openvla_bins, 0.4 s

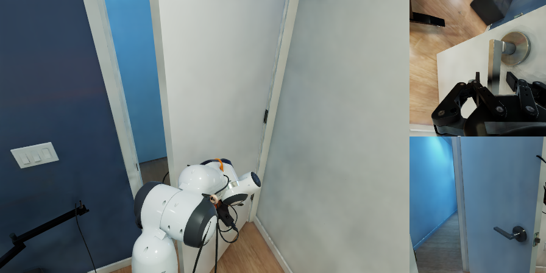R -5 357 1192, -61 55 57, -64 -76 5, 57. Camera 1923, 0 -80 -59

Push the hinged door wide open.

135 120 117 128 129 127 164
